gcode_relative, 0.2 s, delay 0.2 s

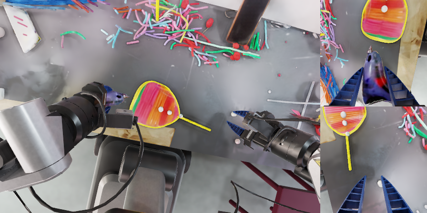R 279 -255 71, 17 46 -87, 93 -36 -1, 36. L 260 169 131, 25 -16 -96, -97 -6 -24, 51. Camera 297 63 699, -5 -9 -99, 21 -97 8

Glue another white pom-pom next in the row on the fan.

T1 G91 G1 X0.8 Y-11.1 Z-8.6 A0.0 B0.0 C0.0 S35.7
T2 G91 G1 X0.0 Y0.0 Z0.0 A0.0 B0.0 C0.0 S8.8
